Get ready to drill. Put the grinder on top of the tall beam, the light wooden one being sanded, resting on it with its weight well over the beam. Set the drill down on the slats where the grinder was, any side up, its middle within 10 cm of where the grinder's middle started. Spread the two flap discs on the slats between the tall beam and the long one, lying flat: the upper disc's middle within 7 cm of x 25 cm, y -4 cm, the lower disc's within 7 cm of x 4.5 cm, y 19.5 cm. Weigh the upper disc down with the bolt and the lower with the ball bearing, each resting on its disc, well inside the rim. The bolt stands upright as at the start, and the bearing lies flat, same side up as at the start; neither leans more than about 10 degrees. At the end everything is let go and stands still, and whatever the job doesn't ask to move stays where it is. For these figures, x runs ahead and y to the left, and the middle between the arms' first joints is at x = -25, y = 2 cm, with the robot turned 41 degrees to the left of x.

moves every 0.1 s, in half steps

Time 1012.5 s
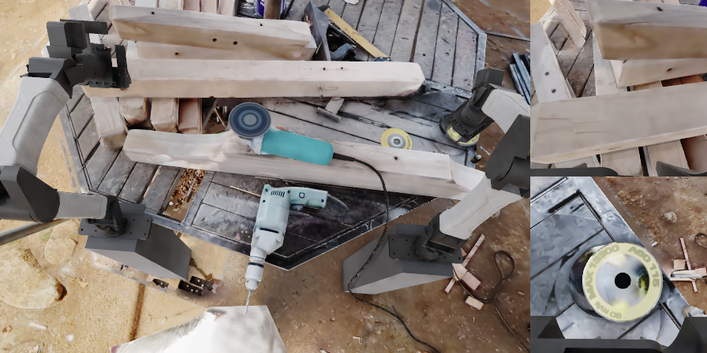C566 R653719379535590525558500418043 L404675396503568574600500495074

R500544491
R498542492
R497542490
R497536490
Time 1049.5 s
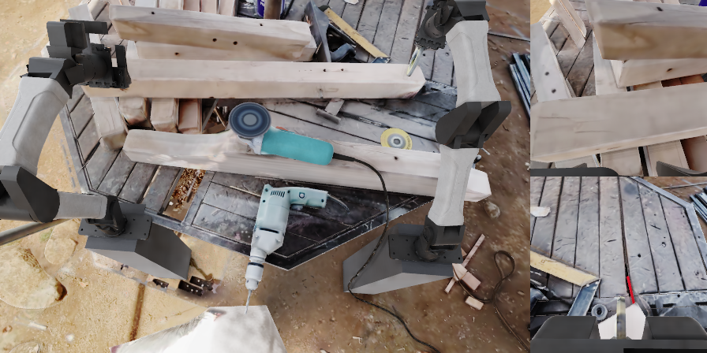C566 R621680433525575562592500462009 L404675396503568574600500495074

R499508503
R498508501
R497508499
R497508499
R497508499
R496508497
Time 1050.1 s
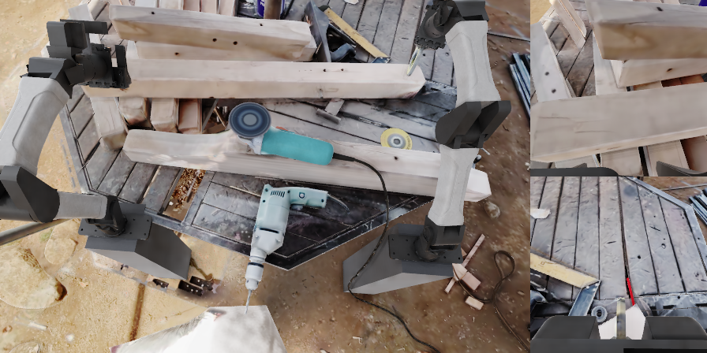C566 R622680433526574562592500462009 L404675396503568574600500495074

R496508497
R496508497
R495508496
R495508496
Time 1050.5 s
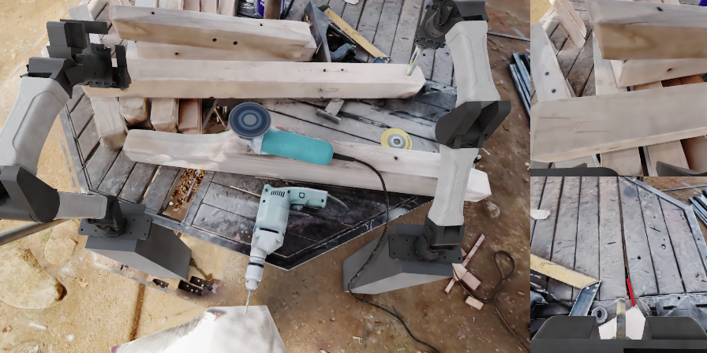C566 R622680433526574562592500462009 L404675396503568574600500495074

R494502501503500496491
R495498507510502493491
R491492509515504490491
R489484506517504489491
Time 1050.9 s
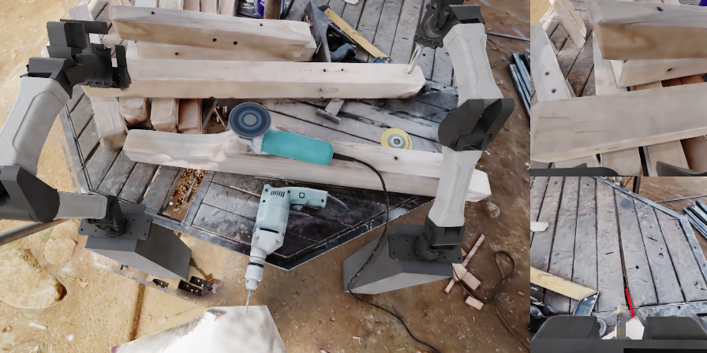C566 R623681437531568567591499458009 L404675396503568574600500495074

R483478507519506490491
R482472509521506489491
R478468514524506490491
R474464518524506490491
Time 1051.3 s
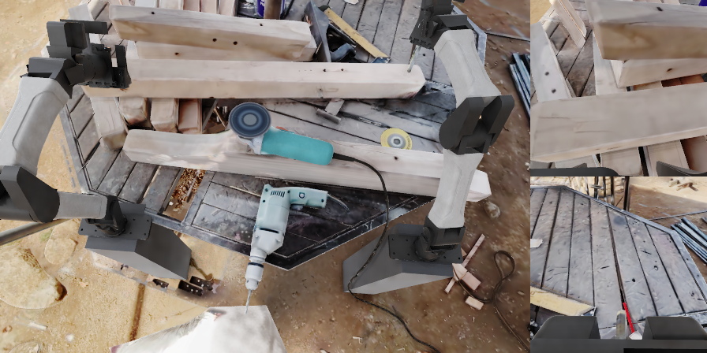C566 R623682440540558571588496453009 L404675396503568574600500495074

R466460525527506491491
R464458535529508491491
R461458550534510491491
R458456563539510493491
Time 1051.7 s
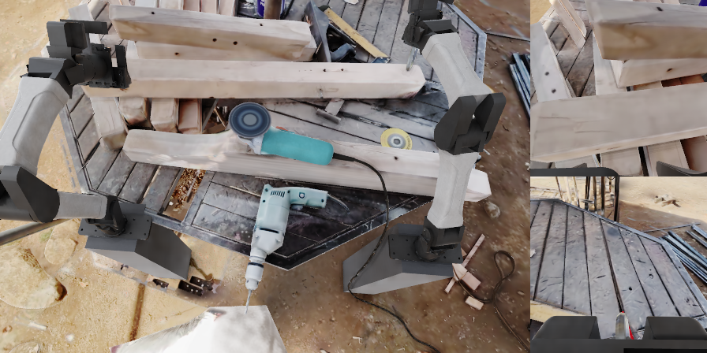C566 R622682442548551571585492448009 L404675396503568574600500495074

R456460566540510495491
R453462570542510498490
R448478565541512501490
R446492560539512502490
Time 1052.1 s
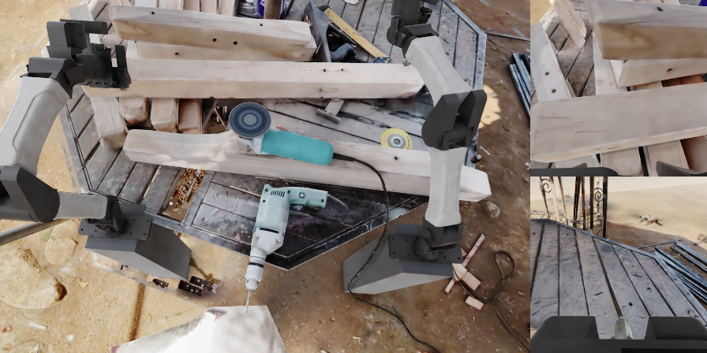C566 R620683449560538571579489439011 L404675396503568574600500495074

R445510545532510506490
R442526532528508510490
R446524526521500514490
R443538521516496517490
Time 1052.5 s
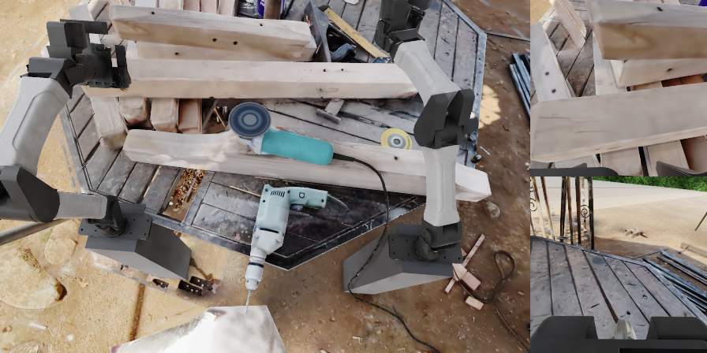C566 R619684452570527566571490430012 L404675396503568574600500495074

R440550515513494520490
R438560515511492521490
R438560515508490520490
R436568511504488520490
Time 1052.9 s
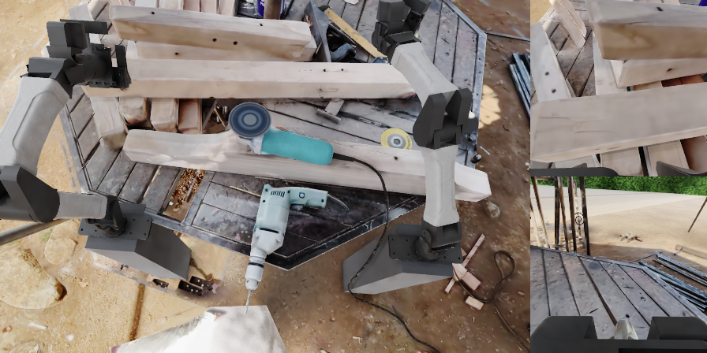C566 R619684452573523564567493426012 L404675396503568574600500495074

R435574509500486522490
R432580508500486521490
R431584507498484522490
R430590505495484521490
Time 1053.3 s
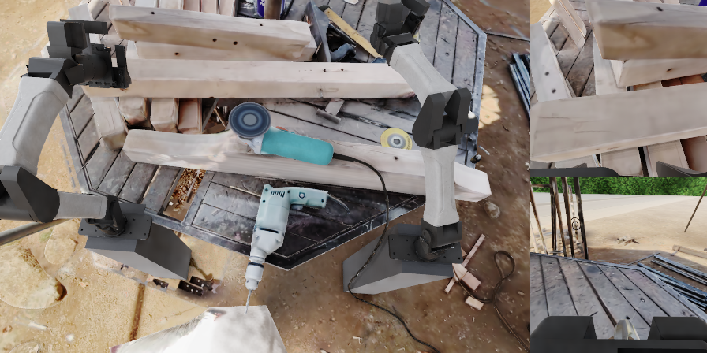C566 R619684451575521563565497424013 L404675396503568574600500495074

R428596504491482521490
R429596503488480520490
R429596503487480518490
R429596503487480518490
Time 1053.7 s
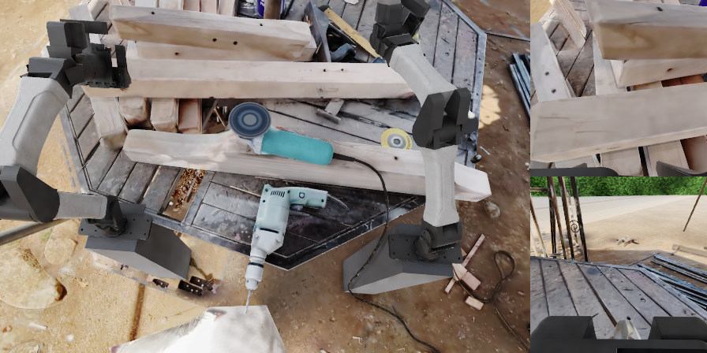C566 R619684451575520563564500423013 L404675396503568574600500495074

R429596503486478516490
R429596503484478517490
R429596503484478517490
R429596503484478517490
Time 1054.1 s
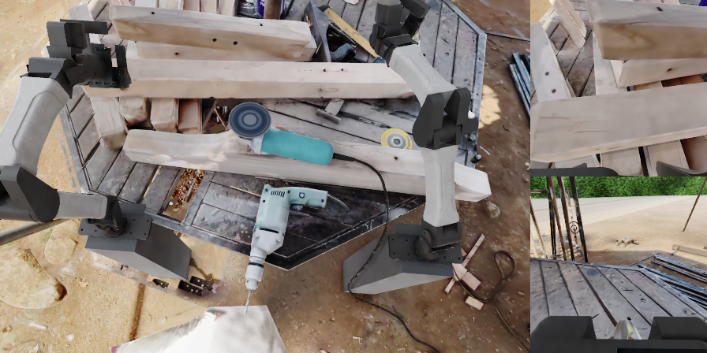C566 R619684451576519562564500423013 L404675396503568574600500495074

R429596503484478517490
R429596503484478517490
R429596503483478516490
R429596503483478516490
R429596503482478516490
R429596503483478516490
R429596503483478516490
R500500500500500500490
hold
R496504500
R490504503
R491494500
R492486497504496503490
R493476495505496502490
R494466492506496503490
R497456490507496505490
R496448488507496505490
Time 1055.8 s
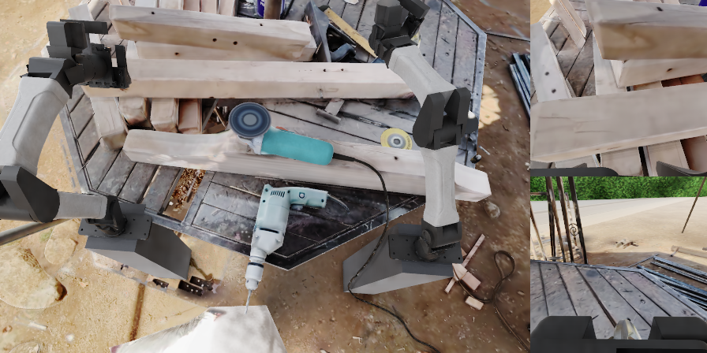C566 R619683451576518562563501422014 L404675396503568574600500495074

R496448488509496504490
R496448488507496505490
R497448490507496505490
R495448491507496505490
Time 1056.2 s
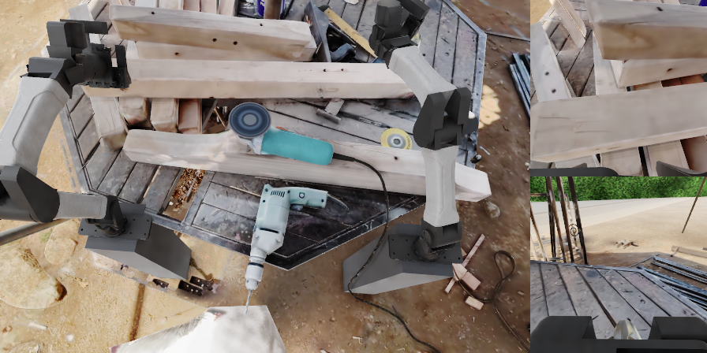C566 R619683451576518562563501422014 L404675396503568574600500495074

R495448491507496505490
R495448491507496505490
R497450490507496505490
R496452493509496504490
R495456498512496505490
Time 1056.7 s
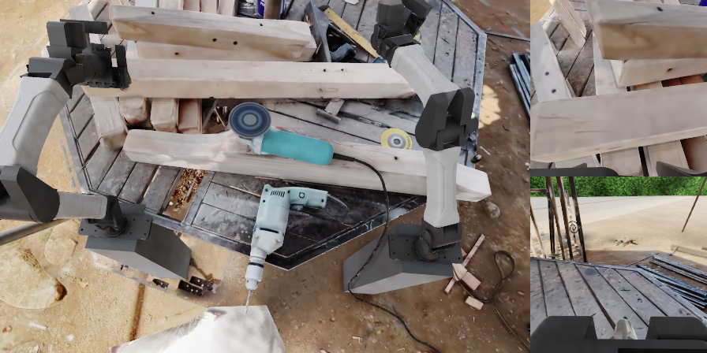C566 R619682449576520562564499423012 L404675396503568574600500495074

R496460505513498504490
R495462507513498504490
R497466506513500502491
R502466504512502501491
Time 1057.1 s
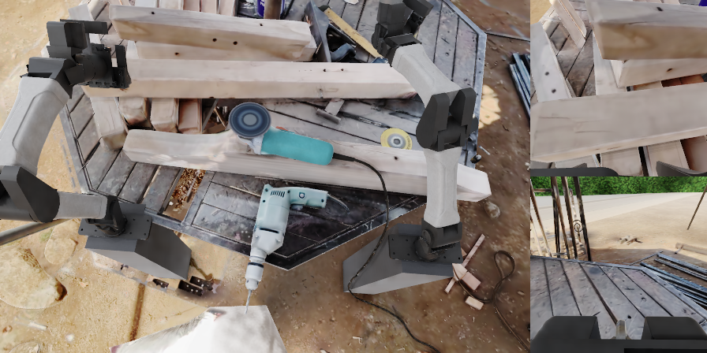C566 R618682450574521564566501425009 L404675396503568574600500495074

R502466504512504501491
R501466502512504501491
R502468504512502501491
R504468503510504502491
R504472503509504500491
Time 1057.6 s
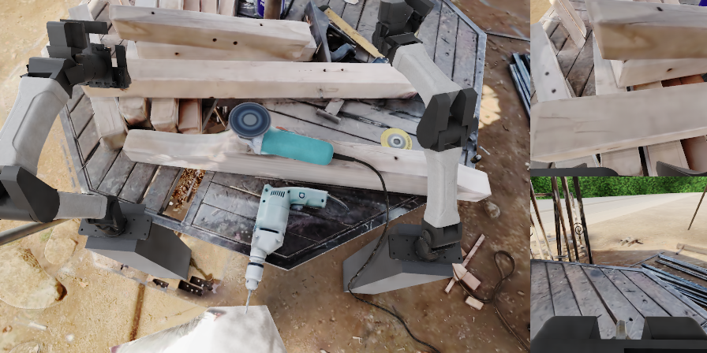C566 R618679450574519565565504424009 L404675396503568574600500495074

R503482501506502499491
R502496499
R502508499
R501516497495500498491
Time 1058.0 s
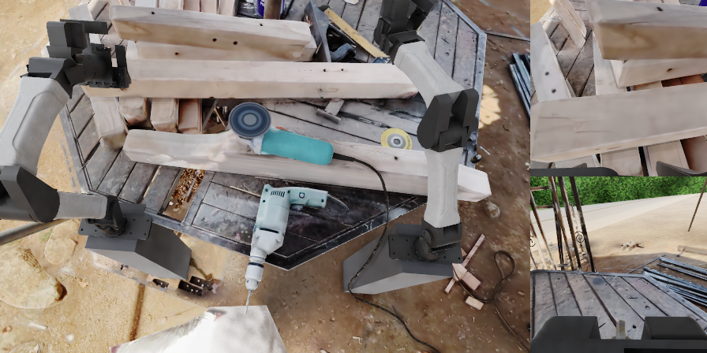C566 R618675450574517565565508424009 L404675396503568574600500495074

R501518497492500497491
R501518497492500497491
R501518497492500497491
R501518497493500499491
R499518498495500498491
R499518498495500498491
R496516502493498499491
R488516511488494499491
R473516521486488498491
R459514533484482499491
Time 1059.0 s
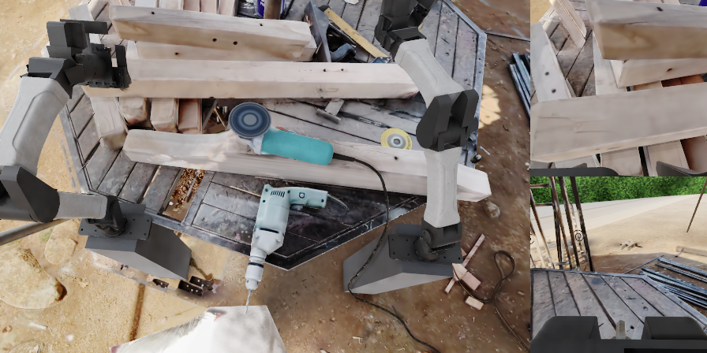C566 R618672451574517565565506424009 L404675396503568574600500495074

R452530534481478499491
R453550527477478499491
R464562517476484497491
R476560515481488499491
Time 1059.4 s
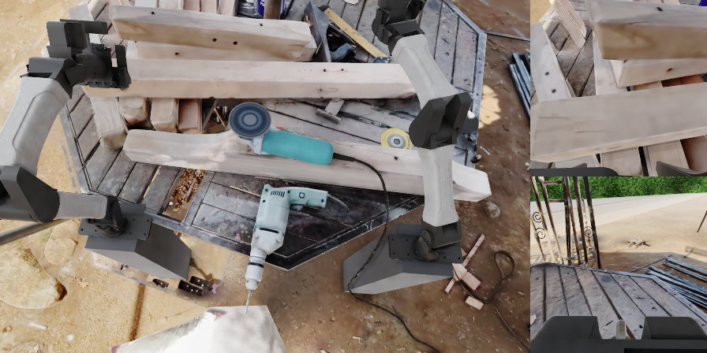C566 R614671453570520569570503428009 L404675396503568574600500495074

R484552513486492498491
R489544513490492498491
R487540514491494500491
R487540514494494501491
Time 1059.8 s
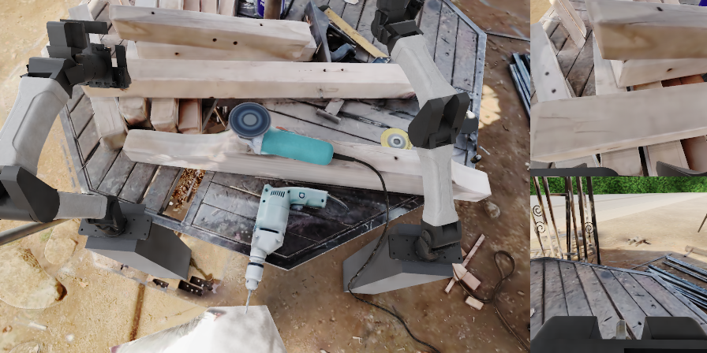C566 R613673453569522569571500429009 L404675396503568574600500495074

R489536513494494501491
R490528507496496500491
R495514503
R496506502
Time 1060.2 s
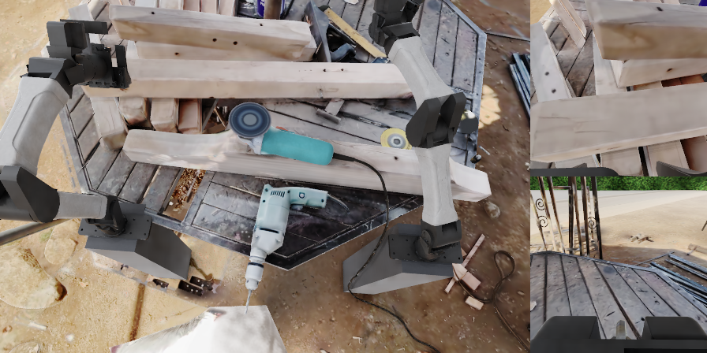C566 R612677455568523570572499431009 L404675396503568574600500495074

R498504501
R498504501
hold
R499520498
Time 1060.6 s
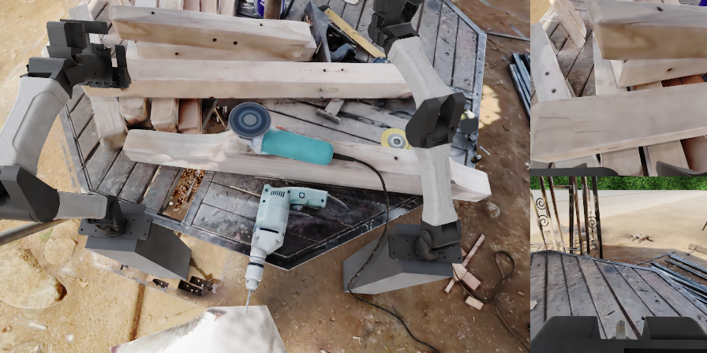C566 R612678455568524570572498431009 L404675396503568574600500495074

R499538498
R498550496499500503491
R496524497506500503491
R497476506520500508491
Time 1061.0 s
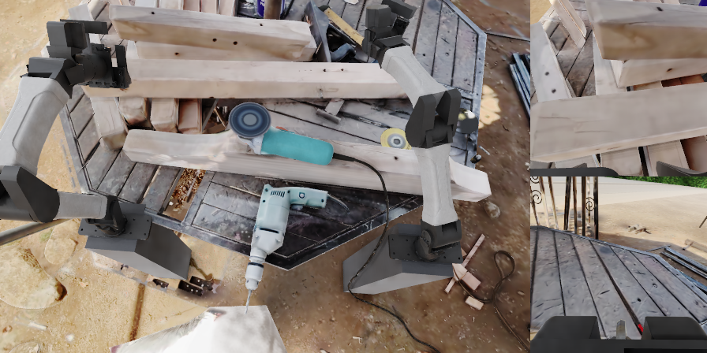C566 R612694453568529567572489432009 L404675396503568574600500495074

R497468506522502507491
R495464507523502509491
R495462507523502509491
R496458505523502509491
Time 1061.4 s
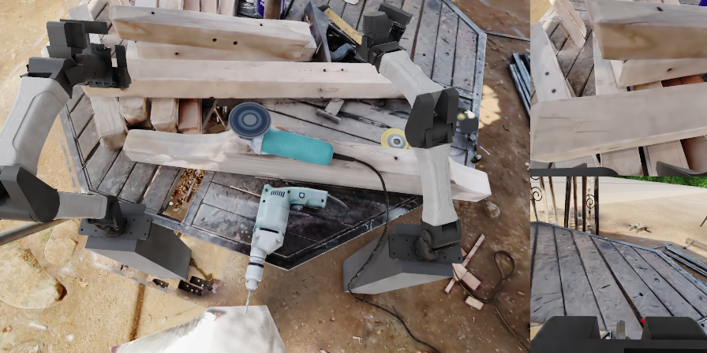C566 R611699453568529568573489432009 L404675396503568574600500495074

R498458505522502507491
R498456505522502507491
R497456504520502508491
R496462502517500507491
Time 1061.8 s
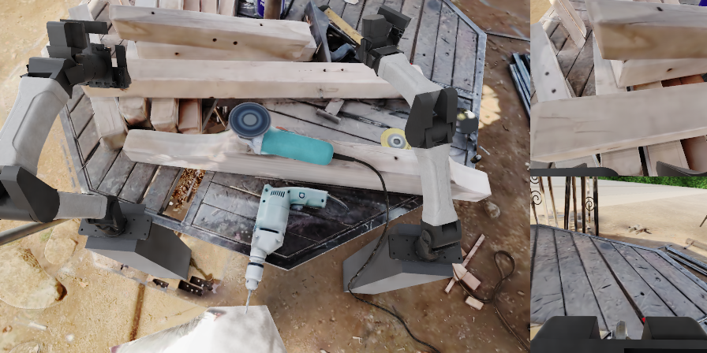C566 R611700453568528568572491431009 L404675396503568574600500495074

R496468502515500508491
R496472502515500508491
R496472500513500507491
R496472500511500508491
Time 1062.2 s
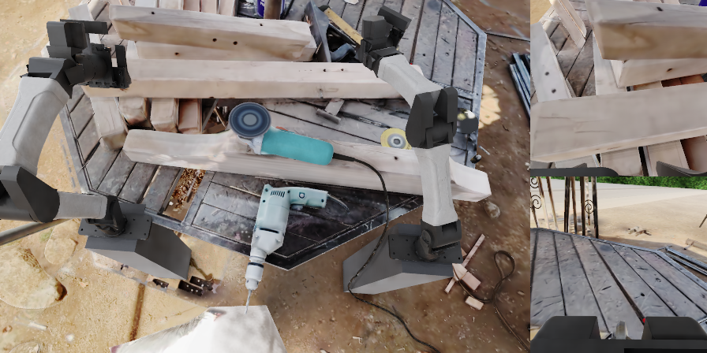C566 R611700453569526568572493431009 L404675396503568574600500495074

R496472500510498506491
R496470500510498506491
R496472500510498506491
R496472500510498506491
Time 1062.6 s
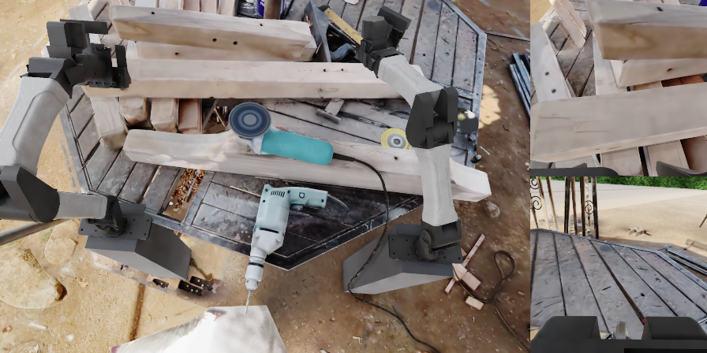C566 R611700453569526568572494430009 L404675396503568574600500495074

R496472500508498507491
R496472502507500505491
R496472502506500503491
R498474501
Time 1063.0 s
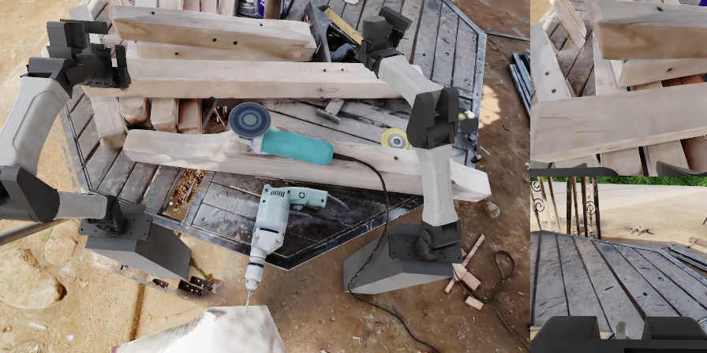C566 R611700454567526569572497431009 L404675396503568574600500495074

R500476500
R502476499
R504478498
R506482499
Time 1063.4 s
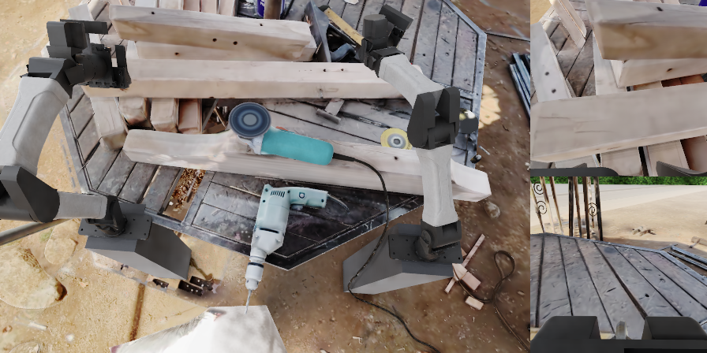C566 R610698454567526570573498431009 L404675396503568574600500495074

R506490499
R504494500
R504494500
R504494500
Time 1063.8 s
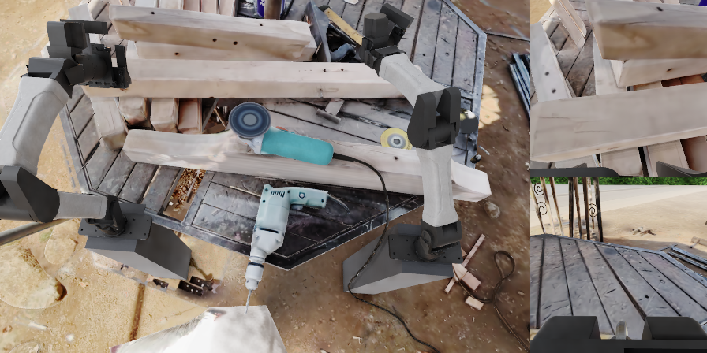C566 R610697454567526570573499431009 L404675396503568574600500495074

R504498500
R505502497
R504504498
R504504498
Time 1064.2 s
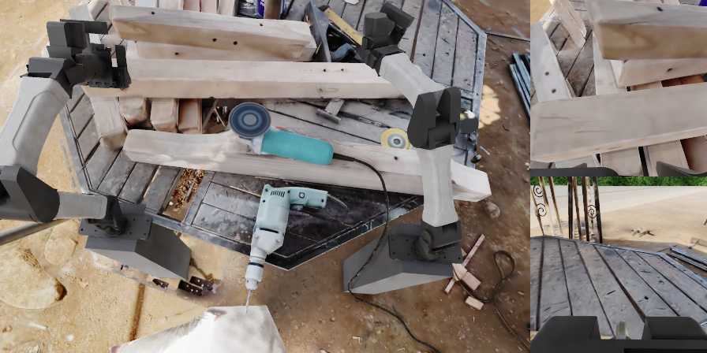C566 R610696454567525570572499431009 L404675396503568574600500495074

R502504499
R502504499
R500504500
R500504500
R500504500
R500504500
R499504503502500504491
R497504506504498507491
R493508508505498509491
R489512510507498512491
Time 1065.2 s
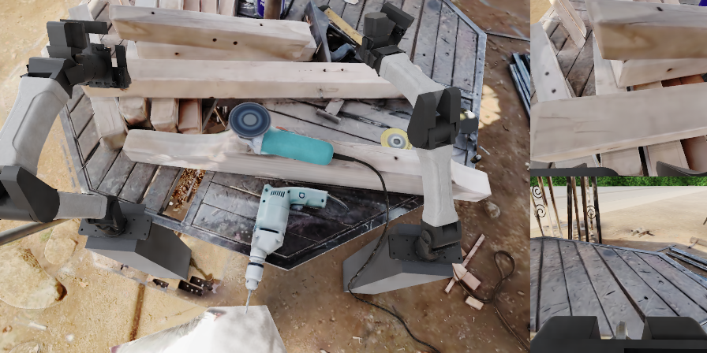C566 R610696454567525569572500430009 L404675396503568574600500495074

R489518508506498511491
R488524507505498509491
R488528507504496507491
R489530506503496505491
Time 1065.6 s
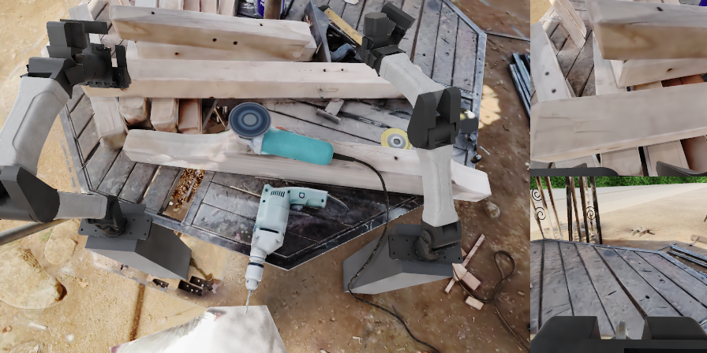C566 R610696454567525569571502430009 L404675396503568574600500495074

R491530505501496506491
R492526506503496505491
R492522506503496505491
R492522506503496505491
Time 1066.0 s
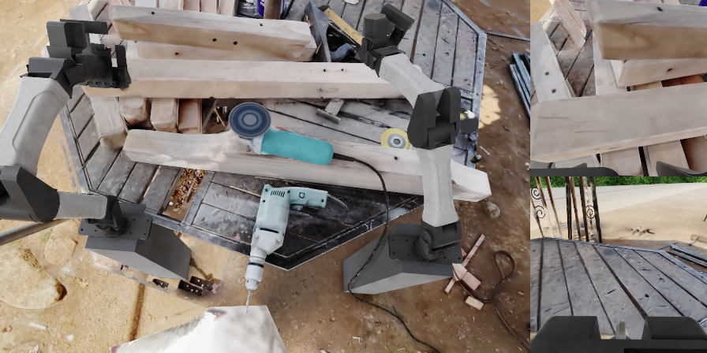C566 R610697453567526569571502430009 L404675396503568574600500495074

R492522506503496505491
R492518506503496505491
R494512505
R496506505
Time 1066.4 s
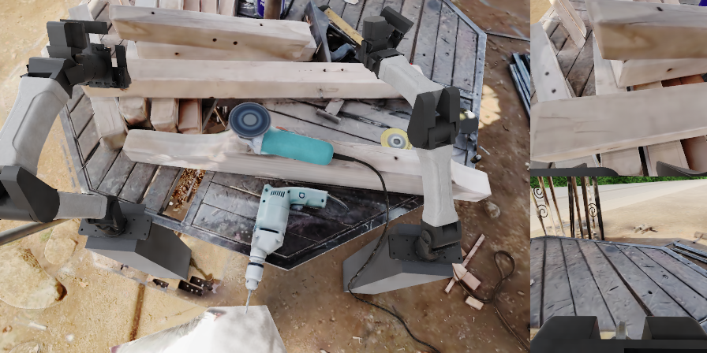C566 R609699454566526571572504431009 L404675396503568574600500495074

R497504504
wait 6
R500508500
R500514500
R501518502
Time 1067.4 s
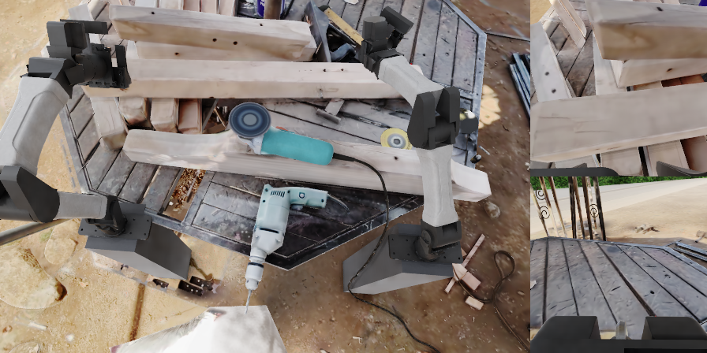C566 R609699454565526571573505431009 L404675396503568574600500495074

R501524502
R502532499
R502538499
R501538497
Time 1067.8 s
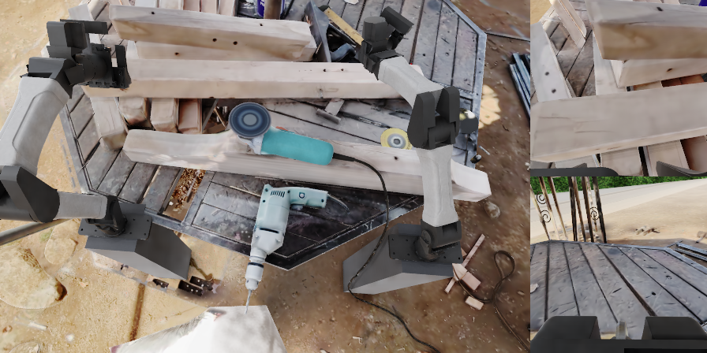C566 R609699455565525572572508431009 L404675396503568574600500495074

R501538497493500499491
R501536497492500497491
R500538496492500497491
R498538496492500497491
R500538496492500497491
R503536496492500497491
R503536496492500497491
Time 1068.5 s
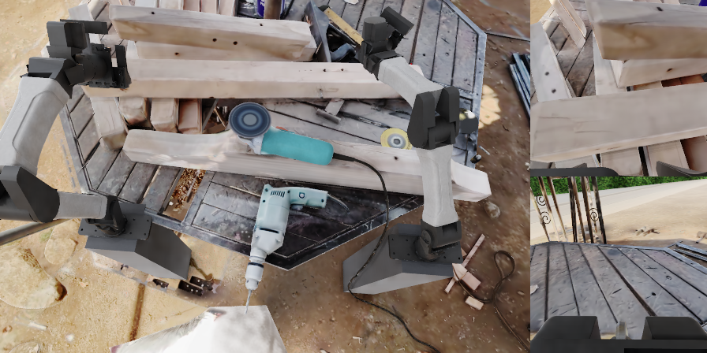C566 R609699455566524571572508431009 L404675396503568574600500495074

R501536497492500497491
R498534496492498497491
R498534496490498498491
R500532496490498498491
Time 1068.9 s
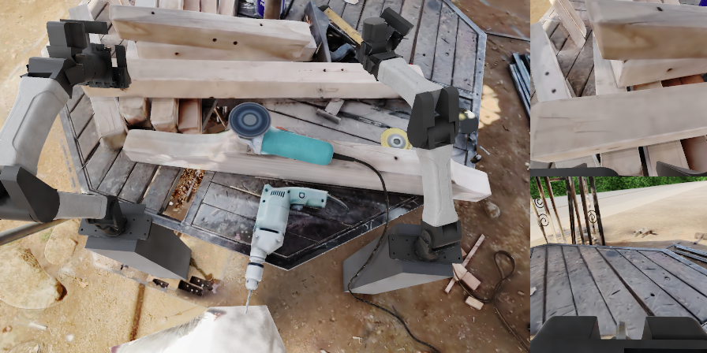C566 R609699455567523571571508430009 L404675396503568574600500495074

R498532496490498498491
R498532496490498498491
R498530496490498498491
R498530496490496498491
